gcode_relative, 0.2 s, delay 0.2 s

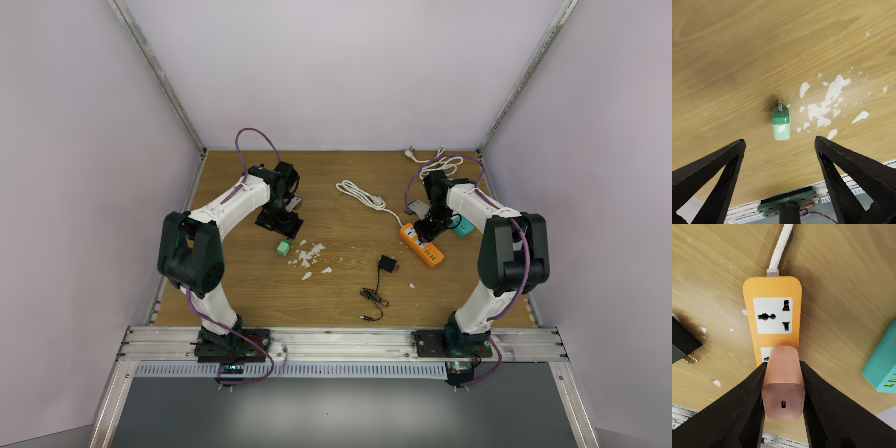R 312 -266 59, 0 1 -100, 60 -80 -1, 28. L 304 186 100, -1 1 -100, -40 -92 0, 70. Camera -114 17 849, 51 0 -86, 1 -100 0

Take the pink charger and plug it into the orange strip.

T1 G91 G1 X0.6 Y-0.8 Z-7.0 A0.1 B0.2 C0.1 S11.9
T2 G91 G1 X0.0 Y0.0 Z0.0 A0.0 B0.0 C0.0 S70.1
